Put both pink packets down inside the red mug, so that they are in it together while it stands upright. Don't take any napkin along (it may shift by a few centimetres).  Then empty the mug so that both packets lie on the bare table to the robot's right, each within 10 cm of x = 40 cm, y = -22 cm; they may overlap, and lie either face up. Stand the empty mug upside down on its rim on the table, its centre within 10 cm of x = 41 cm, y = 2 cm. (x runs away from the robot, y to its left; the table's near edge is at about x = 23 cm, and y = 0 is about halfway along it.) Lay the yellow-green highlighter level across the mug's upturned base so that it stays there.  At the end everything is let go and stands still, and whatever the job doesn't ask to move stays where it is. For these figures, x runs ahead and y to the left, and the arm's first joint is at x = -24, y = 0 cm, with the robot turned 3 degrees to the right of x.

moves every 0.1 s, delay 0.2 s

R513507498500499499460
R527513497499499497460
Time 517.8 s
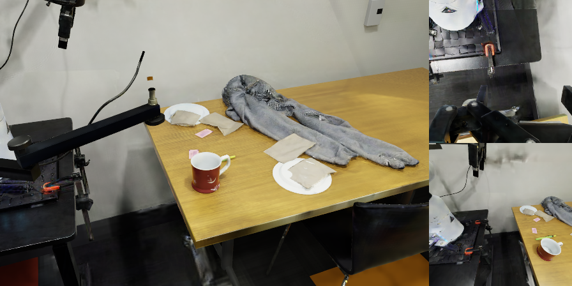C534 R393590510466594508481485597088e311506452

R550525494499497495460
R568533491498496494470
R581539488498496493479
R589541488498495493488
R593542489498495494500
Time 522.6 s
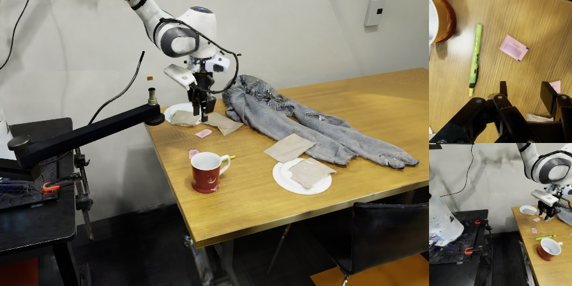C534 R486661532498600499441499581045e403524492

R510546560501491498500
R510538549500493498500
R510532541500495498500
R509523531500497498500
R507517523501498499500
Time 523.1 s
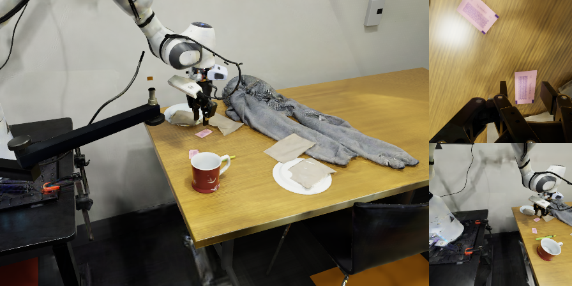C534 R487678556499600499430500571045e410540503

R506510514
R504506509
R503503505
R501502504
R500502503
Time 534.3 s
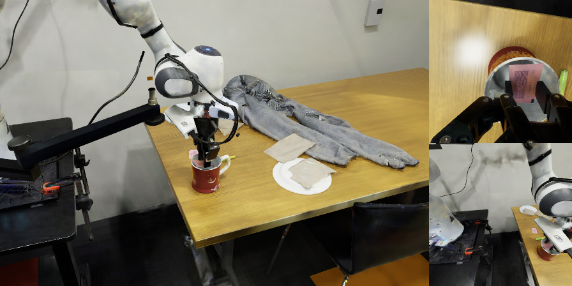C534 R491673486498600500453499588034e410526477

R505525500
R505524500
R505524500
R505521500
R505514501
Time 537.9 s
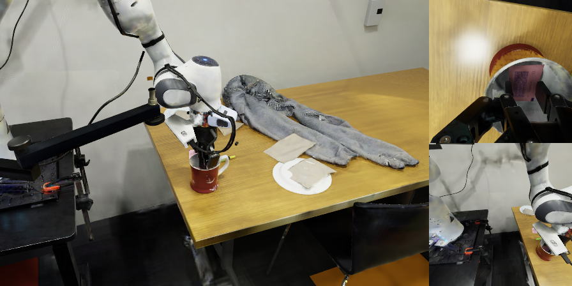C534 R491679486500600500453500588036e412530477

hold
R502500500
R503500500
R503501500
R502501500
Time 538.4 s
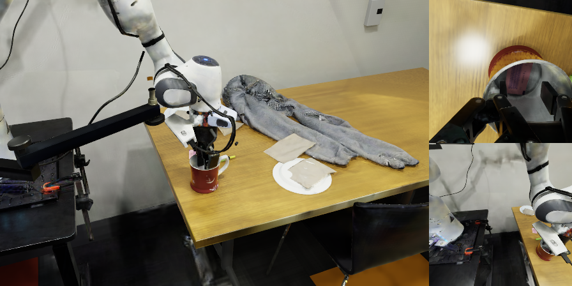C534 R491679486499600500453500588046e412530477

R502502500
R501502500
R501484500
R501466500
R499451505500507500500
R496442509500514500500
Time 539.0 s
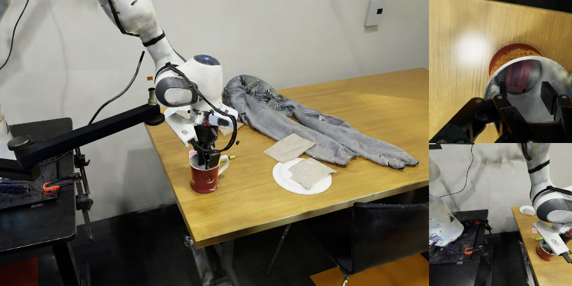C534 R492678486499600500453500588046e412529477

R491448519499529500500
R485458527499540500500
R480473533499549500500
R478484536499554500500
R479492535499556500500
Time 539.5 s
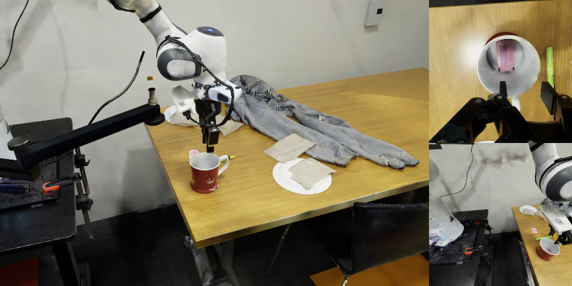C534 R493660492499600501478499598046e404521480

R480496533498558500500
R481500532498558500500
R482504532499559500500
R483515532499559500500
R485526532499559500500
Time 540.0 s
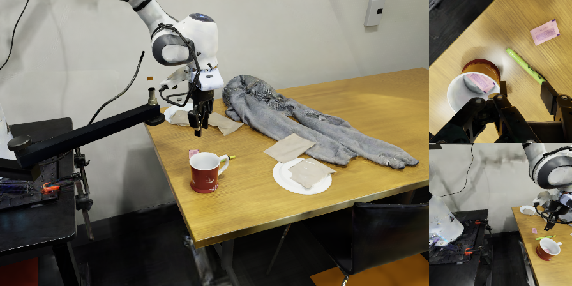C534 R487658508499600500545500589046e399519490

R488542529498556500500
R491553527497553499500
R498558522497546498500
R503559518497540497500
R507549512497531496500
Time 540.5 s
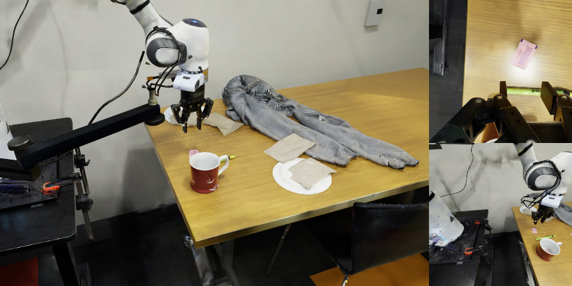C534 R479667522496600502591503540046e397523500

R510540508497524496500
R512525503498515496500
R512514500499510496500
R512507498499506496500
R510504497499505496500
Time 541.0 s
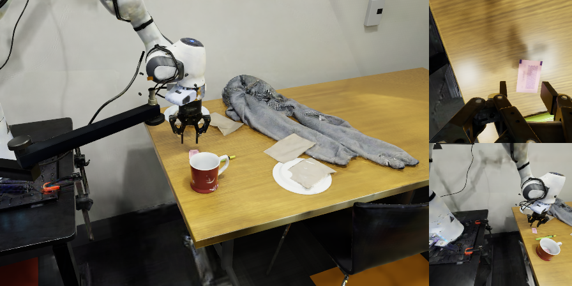C534 R478682527496600500599504510046e401532508

R509504497499504497500
R508504497499503497500
R506505497499503497500
R504504498
R502503499
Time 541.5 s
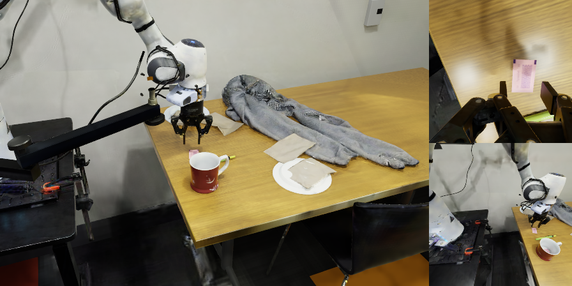C534 R480682527498600500600502507046e401533509

hold
hold
hold
hold
hold
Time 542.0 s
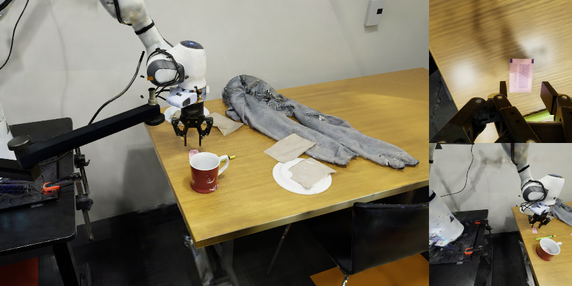C534 R480683527500600500600500505046e402535510

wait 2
R499508500
R499515501
R500520501
R501522502
R502521503
R502518504
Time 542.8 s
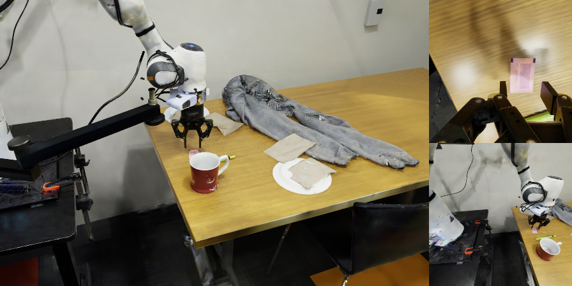C534 R480686526500600499600501505046e402536511

R502515504
R502512504
R502511504
R502512503
R502510503
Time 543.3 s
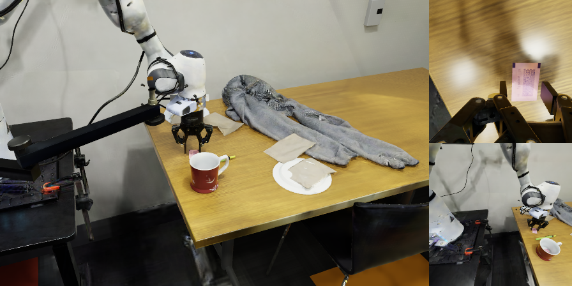C534 R480691526500600498600500505046e404540512

R502508503
R502506503
R502504503
R501502502
R501501501
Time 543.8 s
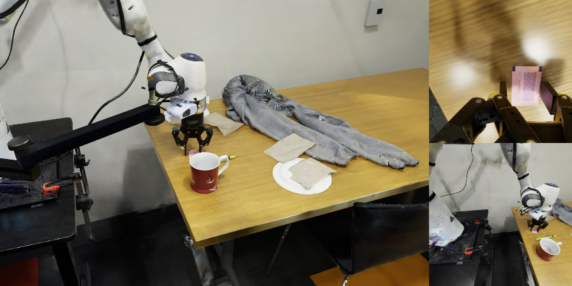C534 R480693527500600499600500504046e405542512

hold
hold
hold
hold
hold
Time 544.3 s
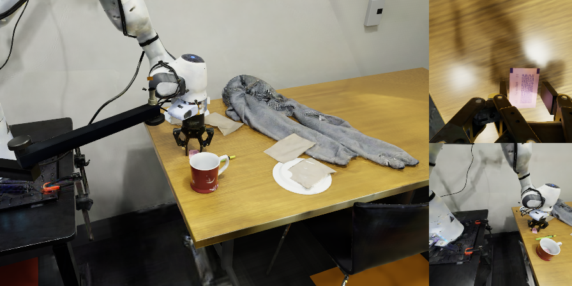C534 R481693527500600500600500505046e406542511

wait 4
R499502500
R498503500
R499503500
R499503500
R499503500
R498503500
R499503500
R499503500
R499503500
R499503500
R499503500
R499503500
R499503500
R499503500
R499503500
R499501500500500500460
R499499500500500500460
R498499500500500501460
R500500500500500500466
R500500500500500500468
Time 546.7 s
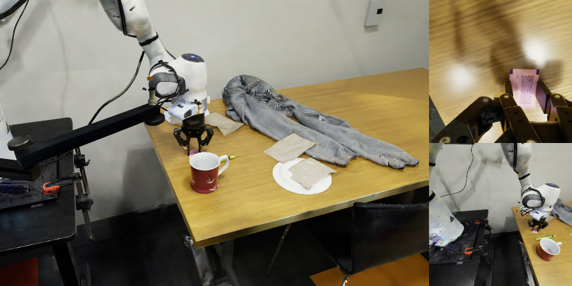C534 R481693527500600500600500506033e406542511

R500500500500500500468
R500500500500500500467
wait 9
R500482499
R499463498
R499439498500501500490
R498417496
R496412483499511502490
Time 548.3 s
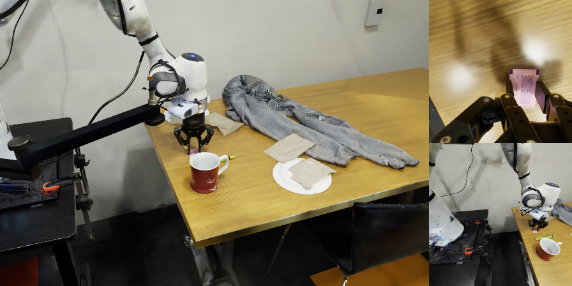C534 R482691528501600501600499506032e405540511

R493417469499520503490
R494436449499534503490
R495454435499544503490
R497472427499551504490
R499482427500554504490
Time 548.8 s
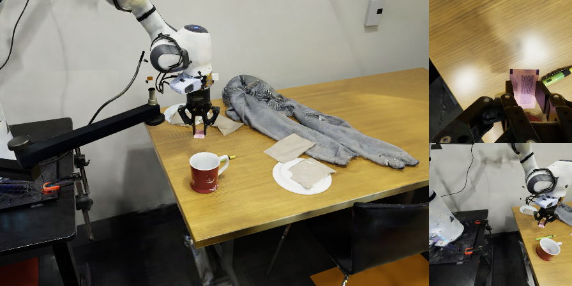C534 R487669521503600501599497486032e398528507

R500487435501552503490
R502489442502549502490
R502491453502542502490
R502492460501536502490
R500493471501528502490
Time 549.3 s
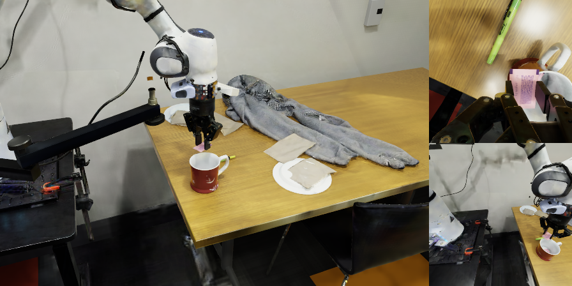C534 R490665496502600499572498431032e399525503

R500492480501521502490
R499492489501514502490
R498491495501509502490
R498491498501506502490
R498490498502505502490
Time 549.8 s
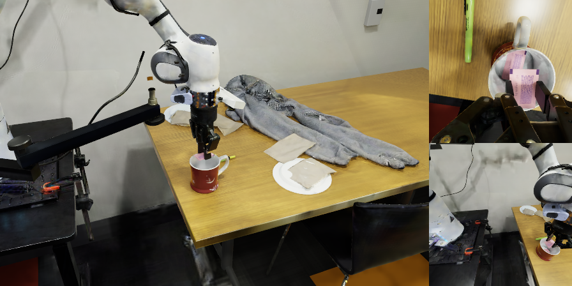C534 R491666486502600499551498414032e400526501

R498490498502504502490
R498490498501504502490
R499490499501503502490
R500491501
R499493502
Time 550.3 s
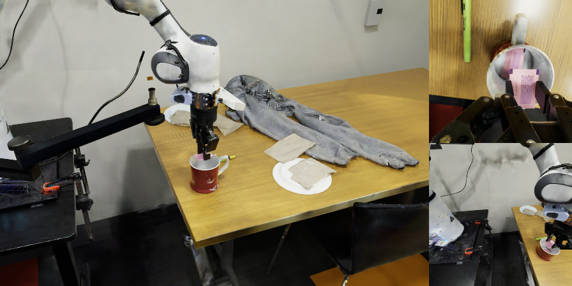C534 R491665485501600499548499412032e400526501

R498495502
R498497501
R498498500
R497500499
R497500498
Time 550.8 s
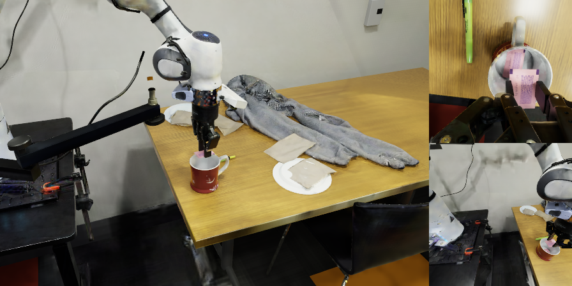C534 R492663486500600500547500411032e400526501

R497500498
R498500498
R498500499
hold
hold
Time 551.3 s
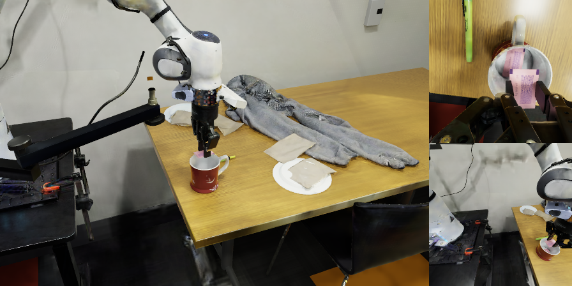C534 R491663486500600500547500412032e400525501

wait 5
R502511501500498500490
R504522502500495500490
R504530502500496499490
R506536500500496499490
R508536498500497498490
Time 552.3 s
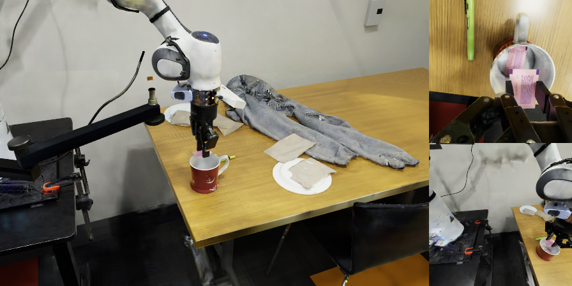C534 R490664486499600500548500412032e400525501

R510529497
R513525498
R514522499
R513525499
R513528499
